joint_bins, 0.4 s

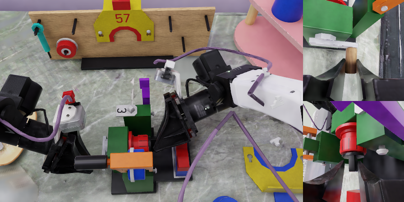R joints 24 113 71 -33 -74 -26, 254 -18 107, -33 91 -27, 68 3 -73, 24. L joints -11 86 49 -49 62 62, 204 131 106, -12 -87 -47, -94 -5 34, 19. Camera 5 -10 706, 51 1 -86, 1 -100 -1

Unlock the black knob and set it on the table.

128 128 128 128 128 128 71 128 128 128 128 128 128 25
